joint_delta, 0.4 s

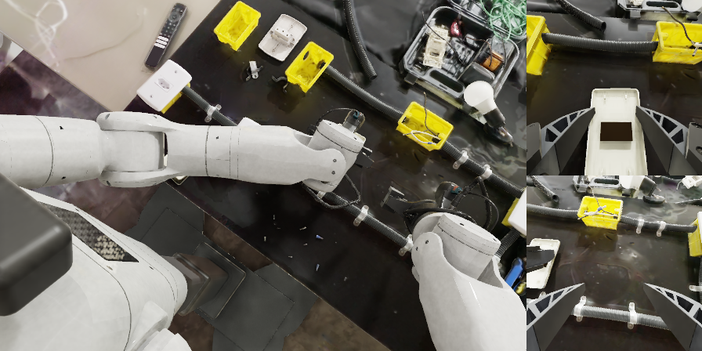R joints -3 -8 -31 -109 100 27 -23, 407 -336 89, 46 8 -88, 14 -99 -1, 89. L joints 55 -104 -31 -60 -78 25 71, 468 -143 30, 50 -2 -86, 4 -100 5, 72. Camera 134 -152 826, 20 14 -97, 58 -81 0

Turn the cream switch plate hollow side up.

R500499499501500501500501 L487474510555511495496483
